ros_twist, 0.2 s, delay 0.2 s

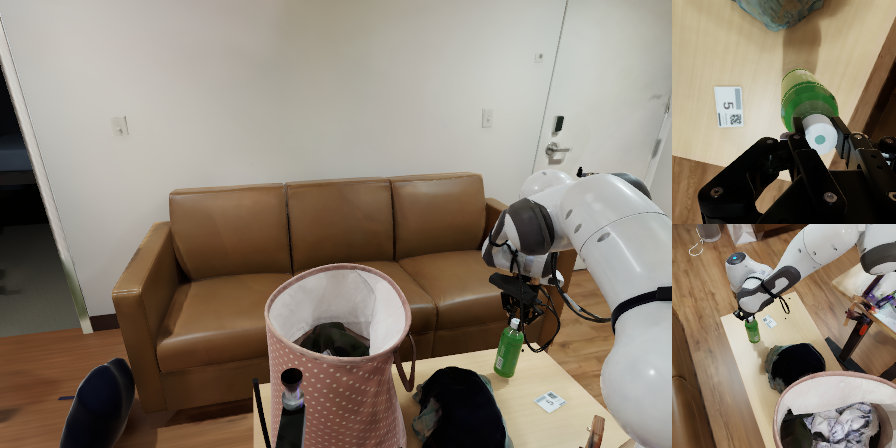R 463 533 220, -3 2 -100, -1 100 2, 30. Camera -488 -64 953, 43 82 -37, 89 -46 0

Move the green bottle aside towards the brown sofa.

twist: {linear: {x: -0.001, y: 0.016, z: -0.021}, angular: {x: -0.01, y: 0.00, z: 0.02}}
gripper: {position: 0.000}
